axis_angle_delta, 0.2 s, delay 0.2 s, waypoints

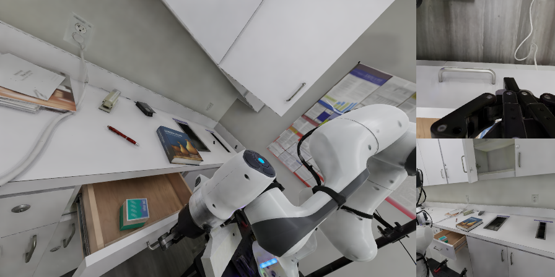R 284 417 -31, 4 -2 -100, -1 100 -2, 1. Camera 243 687 356, 46 -84 -29, -59 -53 60

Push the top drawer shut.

position: 5.0 0.4 -3.0; rotation: 0.62 -0.76 -0.20 2.2; gripper: 0.1
